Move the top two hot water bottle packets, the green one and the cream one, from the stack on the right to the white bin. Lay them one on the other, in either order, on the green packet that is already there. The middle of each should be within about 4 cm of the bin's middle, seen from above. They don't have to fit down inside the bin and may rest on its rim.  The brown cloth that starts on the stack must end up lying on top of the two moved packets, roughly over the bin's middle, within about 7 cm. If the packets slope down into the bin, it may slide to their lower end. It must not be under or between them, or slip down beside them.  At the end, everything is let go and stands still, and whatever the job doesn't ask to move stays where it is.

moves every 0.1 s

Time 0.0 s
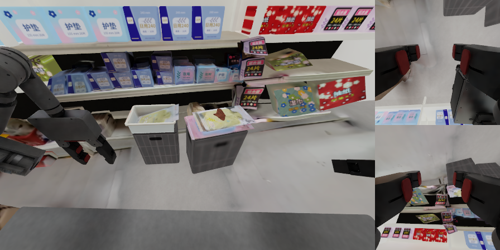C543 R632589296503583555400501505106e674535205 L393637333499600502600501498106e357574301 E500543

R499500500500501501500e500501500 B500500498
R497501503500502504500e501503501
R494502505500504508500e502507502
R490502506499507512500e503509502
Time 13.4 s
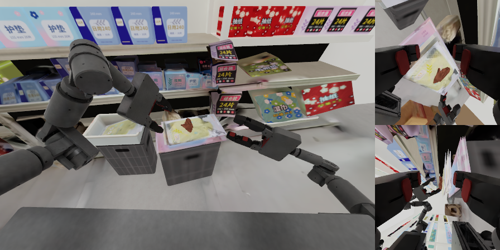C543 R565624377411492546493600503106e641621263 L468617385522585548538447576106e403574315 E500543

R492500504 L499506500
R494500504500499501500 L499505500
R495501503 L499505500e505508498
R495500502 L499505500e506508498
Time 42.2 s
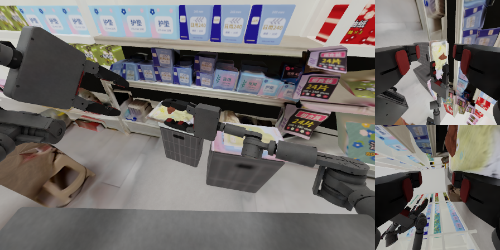C543 R471608390409504542499599488106e623593297 L425573371529572564533430564106e376558313 E500543

R501501503e498507497
hold
R501500502499501500500
R501500503
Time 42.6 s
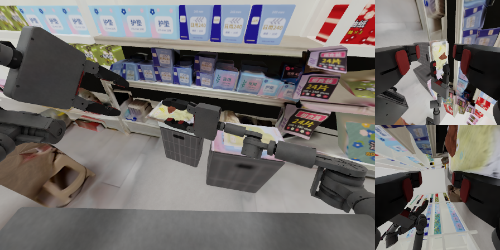C543 R472608391410505542499599487106e622594297 L425573371529572564533430564106e376558313 E500543

R500500503
R501500503
R501500502
R501501502
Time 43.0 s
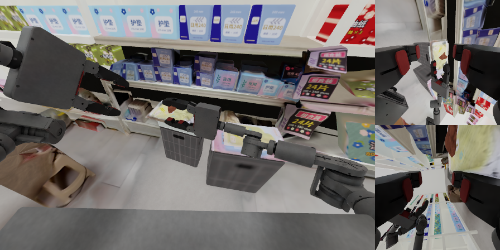C543 R472608392410505542499599487106e622594297 L425573371529572564533430564106e376558313 E500543

R501501503499500500500
R501500503
Re498504498
Re499505497
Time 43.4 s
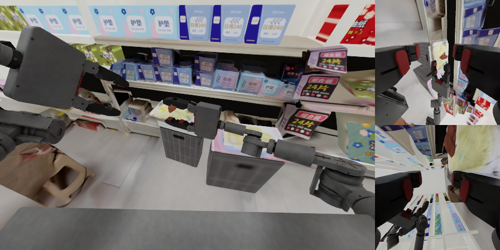C543 R472608393410505542499599486106e621594297 L425573371529572564533430564106e376558313 E500543

hold
hold
hold
hold
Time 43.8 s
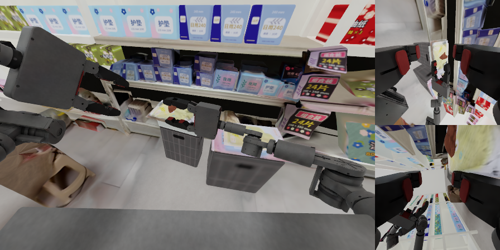C543 R472608393410505543499599486106e621594297 L425573371529572564533430564106e376558313 E500543

hold
R497500494501500500500
R494500489503499499500
R493500487503499499500
R494500489502500499500
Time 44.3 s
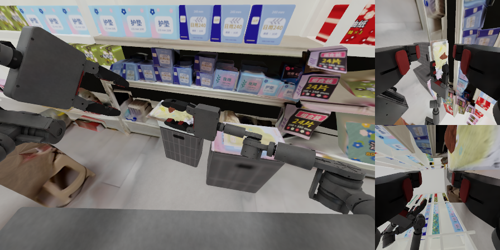C543 R471609389410505543501599490106e621597295 L425573371529572564533430564106e376558313 E500543

R493503497502500499500
R490505501503499499500
R489505502
R489504502502499500500
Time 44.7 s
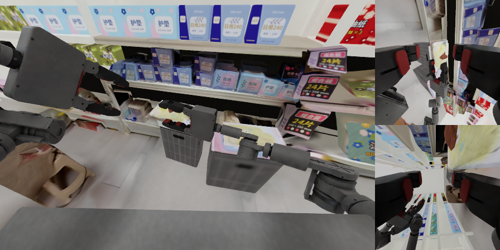C543 R467610390409505542502600493106e618598296 L425573371529572564533430564106e376558313 E500543

R490504501502499500500
R494502500
R501500500
R506499502
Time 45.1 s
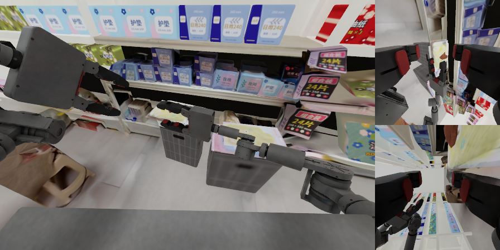C543 R465611390409504541502600494106e615598296 L425573371529572564533430564106e376558313 E500543

R507500503
R507500503e503503497
R506500502e502504497
R505500501
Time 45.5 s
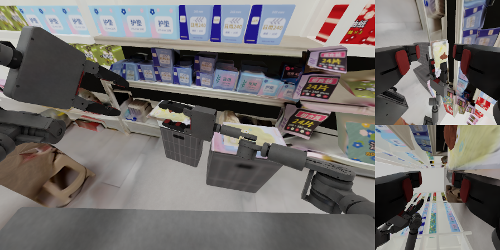C543 R467611390409504541502600494106e617599295 L425573371529572564533430564106e376558313 E500543

R504500501
R504499502
R504499502
R504500501
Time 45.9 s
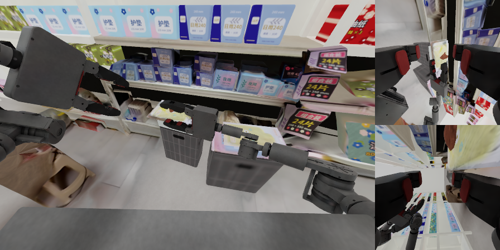C543 R469611391409504541502600494106e618598295 L425573371529572564533430564106e376558313 E500543

R503500501
R502500501
R502500501
R503500501
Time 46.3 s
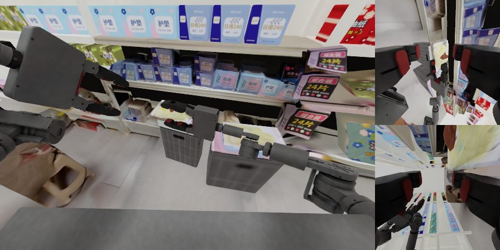C543 R470611391409504541502600494106e618598295 L425573371529572564533430564106e376558313 E500543

R503499501
R503500501
R502500501
R502500501
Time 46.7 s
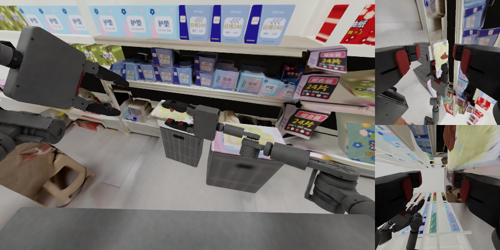C543 R471611391409504541502600494106e619598295 L425573371529572564533430564106e376558313 E500543

R502500501e500504497
R502500501e500505497
R502500500
R502500500
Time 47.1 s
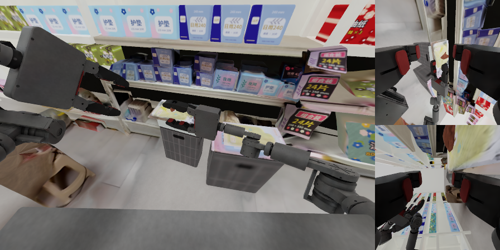C543 R472611392409504541502600494106e619599295 L425573371529572564533430564106e376558313 E500543

R502500501
hold
hold
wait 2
R496491488
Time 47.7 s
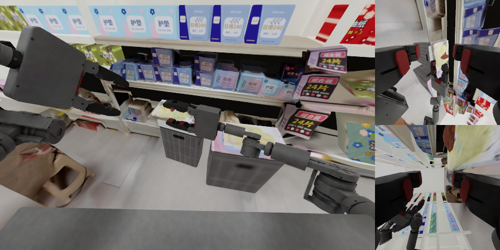C543 R472611392409504541502600494106e620598295 L425573371529572564533430564106e376558313 E500543

R492482476
R502467482
R514455492
R519449496
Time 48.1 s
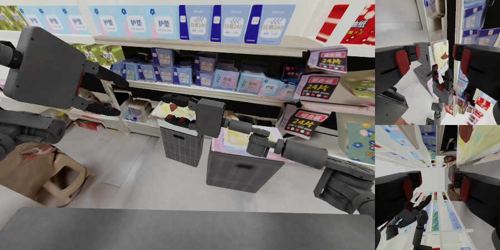C543 R474596385409504541502600494106e628593295 L425573371529572564533430564106e376558313 E500543

R520450499
R517449495
R517449495
R518449496
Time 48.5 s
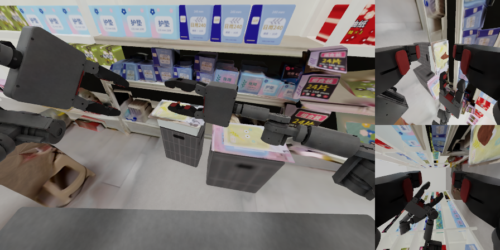C543 R481575382409504541501600493106e638579296 L425573371529572564533430564106e376558313 E500543

R517450495
R511470497
R508490501501501497500
R504499502
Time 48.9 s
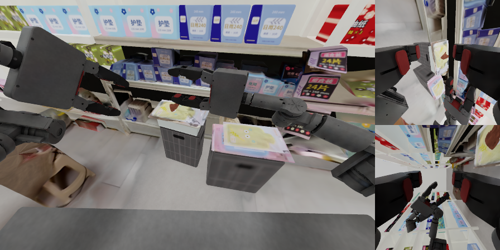C543 R485565382409504542502600494106e640578295 L425573371529572564533430564106e376558313 E500543

hold
hold
hold
hold
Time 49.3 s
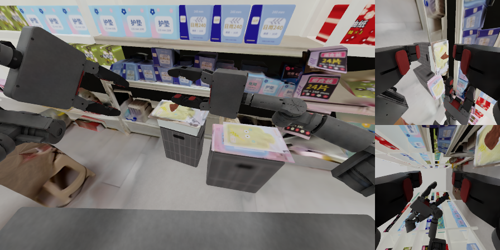C543 R485565382409505542502600495106e640578295 L425573371529572564533430564106e376558313 E500543

hold
hold
hold
hold
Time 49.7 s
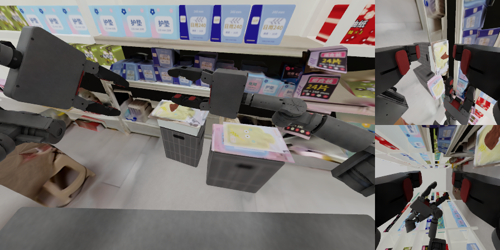C543 R485565382409505542503600495106e640578295 L425573371529572564533430564106e376558313 E500543

hold
hold
hold
hold
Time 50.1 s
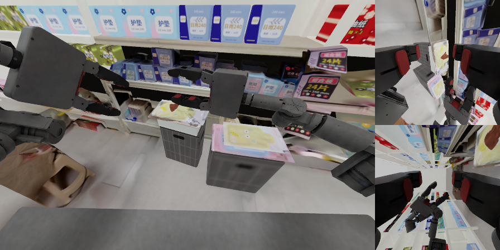C543 R485565382409505542503600495106e640578295 L425573371529572564533430564106e376558313 E500543

done
